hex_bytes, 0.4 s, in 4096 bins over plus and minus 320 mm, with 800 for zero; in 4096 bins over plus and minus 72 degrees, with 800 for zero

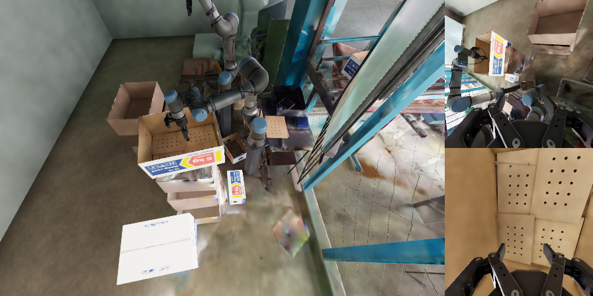R -267 973 690, 11 97 -20, -26 23 94, 85. L -258 603 1516, -1 85 -53, -26 51 82, 87. Camera 1300, -3 85 52, 100 4 0

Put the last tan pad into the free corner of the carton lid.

89F75A5DC66E83B7D700F800800800800800800000
